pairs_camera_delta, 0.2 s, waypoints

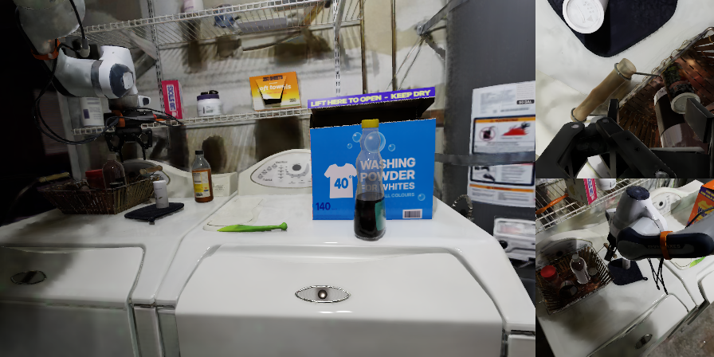R -451 -66 970, -5 88 46, -90 16 -41, 60. Camera 250, -7 -98 -17

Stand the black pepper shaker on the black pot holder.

position x=-65 y=+7 z=+16 rotation rx=-0.1 ry=-0.3 rz=+1.6 grip=-1
